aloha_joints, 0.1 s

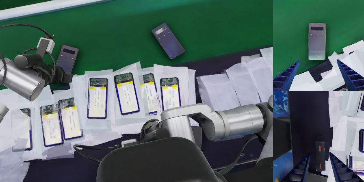R joints -41 -44 63 -138 -47 88 -90, 174 -48 122, -1 31 -95, 100 0 -1, 48. L joints -54 53 -57 -83 63 55 73, 483 199 91, 35 -20 -92, -44 -90 3, 94. Camera 130 -8 1152, 21 -4 -98, -21 -98 0
[-0.945, 0.931, -0.997, -1.451, 1.100, 0.960, 1.266, 0.91, -0.709, -0.775, 1.093, -2.414, -0.815, 1.529, -1.571, 0.47]

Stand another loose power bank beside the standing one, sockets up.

[-0.914, 0.912, -0.967, -1.438, 1.064, 0.958, 1.319, 0.92, -0.741, -0.811, 1.031, -2.486, -0.896, 1.574, -1.543, 0.48]
